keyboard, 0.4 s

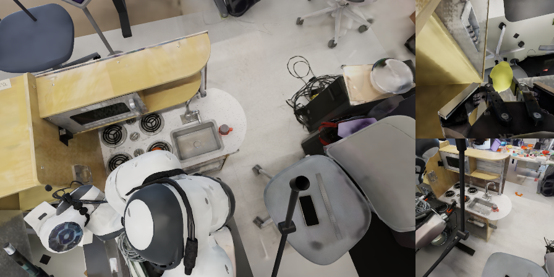R -555 821 -61, -63 77 3, 4 8 -100, 35. Camera 1070, 0 96 29, 100 0 0

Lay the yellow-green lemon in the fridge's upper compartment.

> a34 f10 w30 i1 e11 j5 x15
